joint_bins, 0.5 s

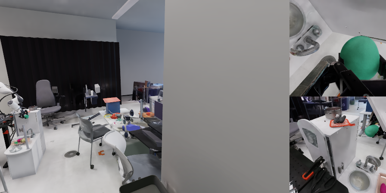R joints -21 41 -11 -100 55 127 -34, 612 -239 -29, 29 47 -83, 49 67 55, 52. Camera 1527 -2984 790, 36 91 -22, 93 -36 0

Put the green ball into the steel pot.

174 85 116 107 79 142 196 32
